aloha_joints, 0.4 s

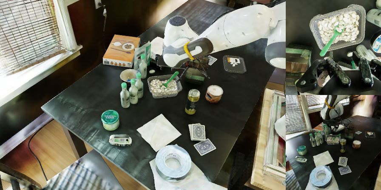R joints 45 43 -52 -112 34 146 49, 648 -82 166, 14 -23 -96, 94 33 6, 56. Camera 356 819 955, 30 -61 -73, -90 -44 0
[0.791, 0.751, -0.900, -1.963, 0.588, 2.549, 0.859, 0.63]

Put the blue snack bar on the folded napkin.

[0.573, 0.861, -0.766, -1.633, 0.608, 2.349, 0.846, 0.58]
